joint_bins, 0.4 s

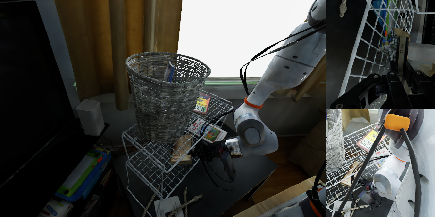R joints -30 43 20 -144 114 131 -103, 396 139 250, 45 74 -50, 27 42 87, 17. Camera 22 457 869, 73 -31 -61, -35 -94 6

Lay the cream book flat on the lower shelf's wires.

128 128 127 128 128 128 128 0
